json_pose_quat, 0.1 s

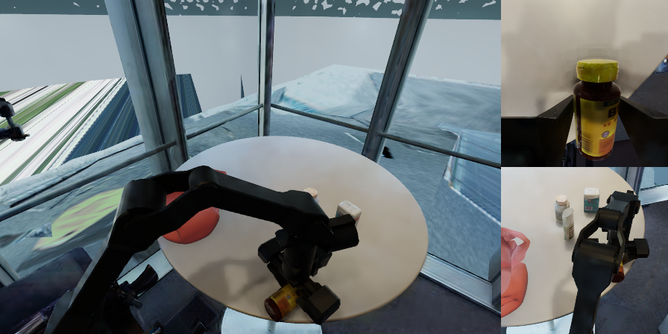R 353 -226 27, 1 3 -100, -24 -97 -3, 44. Camera 67 -365 561, 63 56 -54, 66 -75 -1
{"arm": {"position": [0.353, -0.226, 0.027], "rotation": [0.015, -0.993, 0.119, -0.001], "gripper": 0.044}}

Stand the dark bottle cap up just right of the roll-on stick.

{"arm": {"position": [0.353, -0.227, 0.030], "rotation": [0.015, -0.993, 0.118, -0.012], "gripper": 0.031}}
